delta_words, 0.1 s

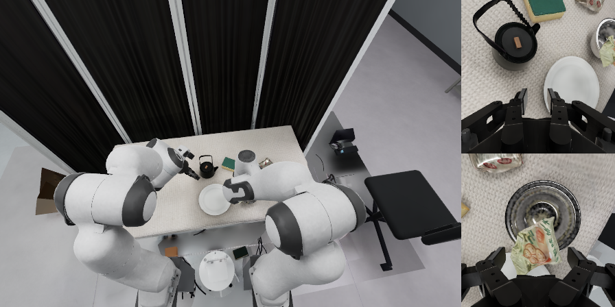R 77 1030 450, 0 100 0, 49 0 -87, 85. L -168 1022 522, 45 89 2, 70 -34 -63, 30. Camera 1133, 2 84 55, 100 -2 0

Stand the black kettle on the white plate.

R right 1 down 2 away 2 tipaway 0 close 1 L right 11 up 9 away 30 tipaway 6 cw 10 tipleft 8 open 1
